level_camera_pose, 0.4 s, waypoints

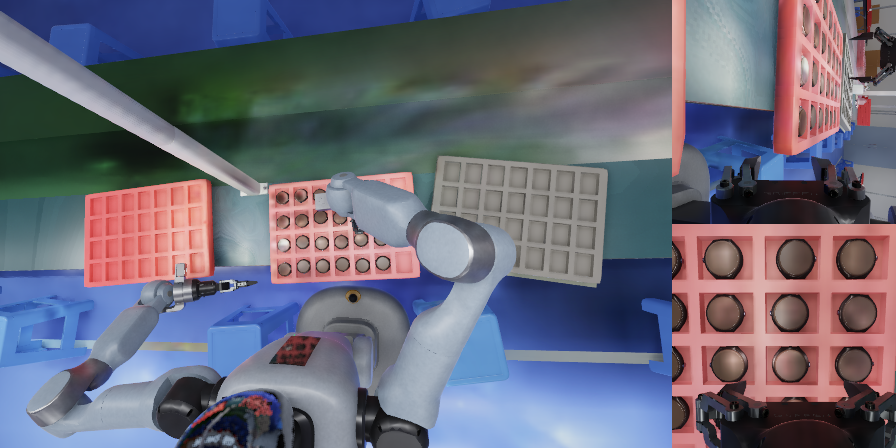R -103 1079 167, 3 100 0, -5 0 100, 103. L -466 1104 -57, 91 39 11, 39 -92 5, 58. Camera 1148, -17 98 12, 99 17 0
R474770292503600500495500600103 L383776236591539511539408505058

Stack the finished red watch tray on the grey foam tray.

R476781291503600500495500600103 L399782238591539511539408505057
